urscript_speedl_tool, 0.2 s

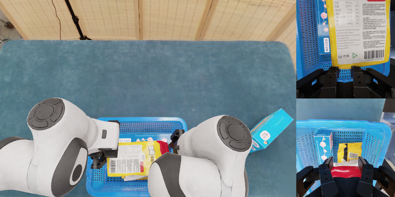R 77 690 83, -24 97 -1, 3 0 -100, 51. L -128 687 102, 17 98 -6, -3 -6 -100, 20. Camera 860, 0 93 38, 100 0 0

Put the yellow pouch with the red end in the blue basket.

speedl(in_tool([-0.013, 0.055, 0.013, -0.01, 0.00, 0.07]), a=5) # right
rq_move(103) # right
speedl(in_tool([-0.009, 0.039, 0.010, -0.01, -0.01, 0.09]), a=5) # left
rq_move(195) # left
